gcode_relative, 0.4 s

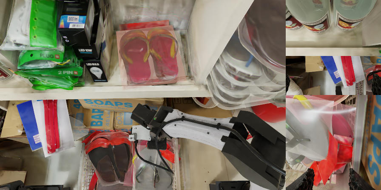R 189 -61 296, -8 5 -100, 99 -6 -9, 43. L 277 416 639, 47 -1 -88, -1 -100 1, 94. Camera 58 -2 1060, 40 -2 -92, -2 -100 1

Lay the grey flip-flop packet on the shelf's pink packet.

T1 G91 G1 X3.5 Y6.6 Z-9.2 A-0.7 B1.3 C1.8 S42.3
